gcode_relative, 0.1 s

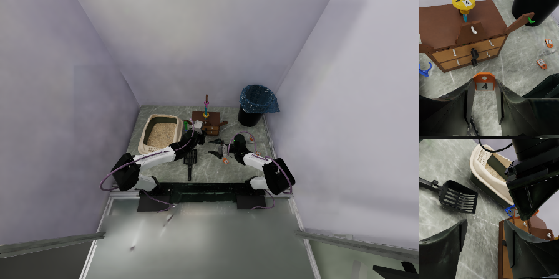R 238 -42 169, 3 99 -11, 76 5 65, 61. L 314 9 200, 85 -43 -32, -40 -90 14, 31. Camera -164 2 957, 50 -5 -86, -2 -100 4

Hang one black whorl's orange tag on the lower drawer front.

T1 G91 G1 X2.9 Y-9.6 Z-4.0 A-1.7 B7.4 C-4.7 S65.6
T2 G91 G1 X13.0 Y-9.8 Z-0.3 A1.7 B-0.6 C3.5 S19.4
